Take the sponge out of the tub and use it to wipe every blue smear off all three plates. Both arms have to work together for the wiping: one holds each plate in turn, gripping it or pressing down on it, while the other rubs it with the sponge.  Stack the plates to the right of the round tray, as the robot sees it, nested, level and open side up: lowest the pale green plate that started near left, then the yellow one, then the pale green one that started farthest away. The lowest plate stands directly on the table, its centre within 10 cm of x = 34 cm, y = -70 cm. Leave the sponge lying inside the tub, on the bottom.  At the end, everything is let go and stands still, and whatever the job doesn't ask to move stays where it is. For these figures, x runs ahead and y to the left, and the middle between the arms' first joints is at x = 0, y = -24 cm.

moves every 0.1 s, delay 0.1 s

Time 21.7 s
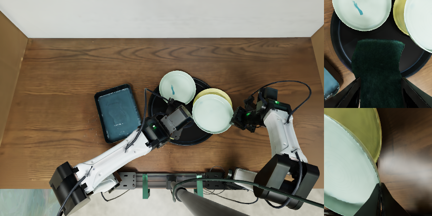C572 R576709306469595509583531454002 L509690304521590539592495461051

R534507500498504498499
R538507501498506498499
R546506502498508498499
R535507499498505498499
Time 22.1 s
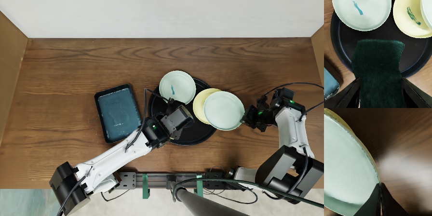C572 R587709308471595512579531448002 L509690304521590539592495461051

R535507499498505499499
R538507499498506499499
R546507501498508499499
R534508499498506499499
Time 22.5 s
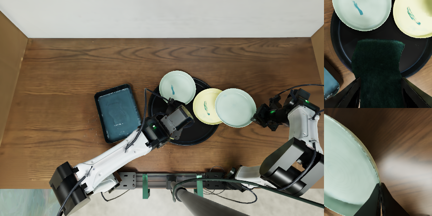C572 R599709310474595516575531442002 L509690304521590539592495461051

R534508498498506500499
R537508499498507500499
R545508501498509500499
R533509498498507500499
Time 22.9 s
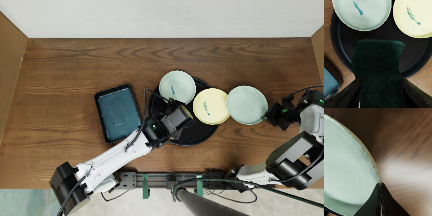C572 R611709312476595520571531437002 L509690304521590539592495461051

R533509498498507501499
R537509499498507501499
R544510501499509501499
R532511498498507501499
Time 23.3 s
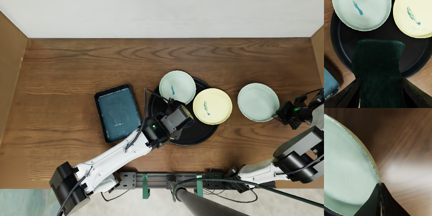C572 R624709314479595523566531431002 L509690304521590539592495461051

R527521497498507501499
R525529498498506502499
R521528497498506502499
R513530495498505503499
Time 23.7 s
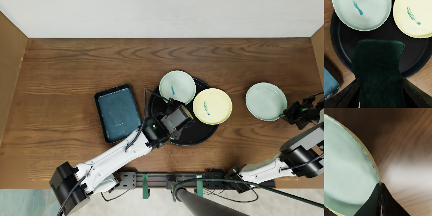C572 R632713315481595524562531428002 L509690304521590539592495461051

R507528496498503502499
R503531494498503503499
R499529491496503504499
R495529488496503505499
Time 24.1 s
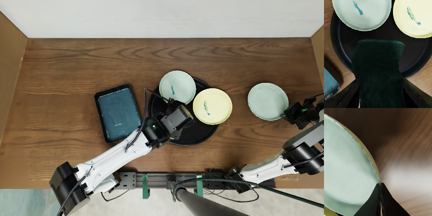C572 R636717317483595526562531428002 L509690304521590539592495461051

R495529488496503505499
R494530488495503505499
R494529488495503506499
R494528488495503506499
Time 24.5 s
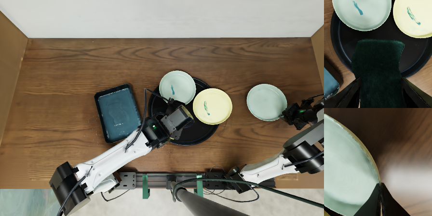C572 R636720317484595526562531428002 L509690304521590539592495461051

R494528488496502505499
R494528488496502505499
R493526487496503505499
R493522487496503505499
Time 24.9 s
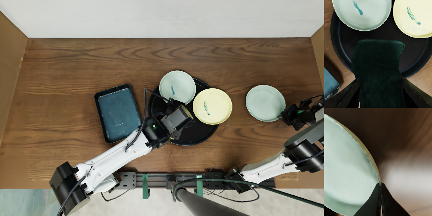C572 R636724317484595526562531428002 L509690304521590539592495461051

R493520487495503505499
R494518488496503505499
R494518488496503505499
R494518488496502505499
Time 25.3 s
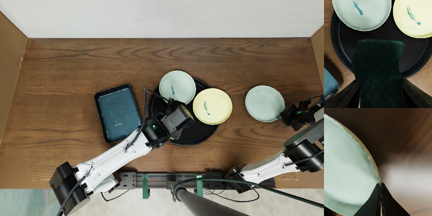C572 R636725317483595526562531428002 L509690304521590539592495461051

R495515490496502504499
R497509494498501503499
R499503497
hold
